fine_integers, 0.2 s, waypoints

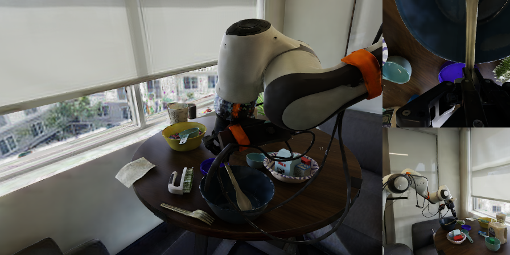R 638 204 97, 33 -19 -93, 49 87 -1, 8. Camera 298 622 412, 69 -62 -38, -69 -72 -8
63845,20423,9686,7011,26752,-1446,786

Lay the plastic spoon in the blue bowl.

64474,20652,8862,6999,26640,-1342,0
